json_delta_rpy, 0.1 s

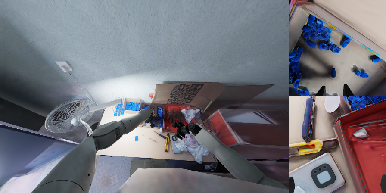R 387 -236 137, 16 38 -91, 91 -42 -1, 89. L 522 18 31, 0 0 -100, -46 89 0, 18. Base. Camera 162 59 984, 60 0 -80, 0 -100 0

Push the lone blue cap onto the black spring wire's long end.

{"left": {"position": {"x": 0.8, "y": -0.5, "z": -1.1}, "rotation": {"roll": -0.2, "pitch": -0.1, "yaw": -0.1}, "grip": 0.21}}
